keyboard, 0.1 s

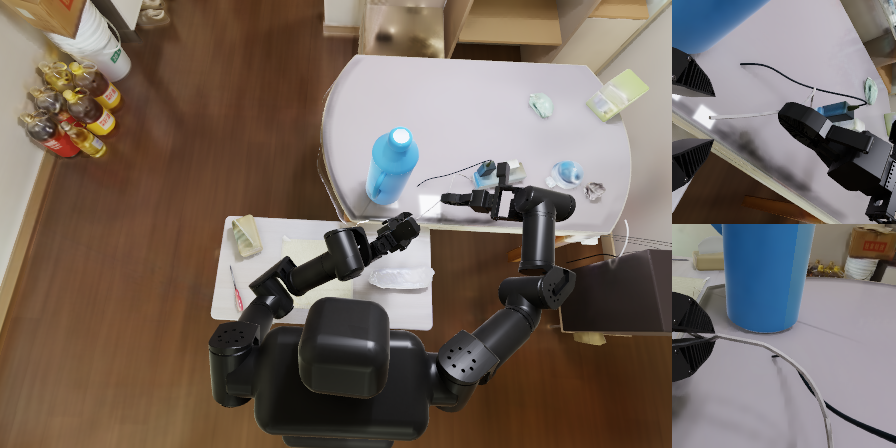R 354 1117 448, -77 56 30, 59 81 3, 4. L 234 1093 358, 62 56 55, 54 21 -82, 36. Camera 1298, -1 95 31, 100 1 0

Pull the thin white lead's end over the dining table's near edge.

R> x4 L> d9 f6 w5 x2
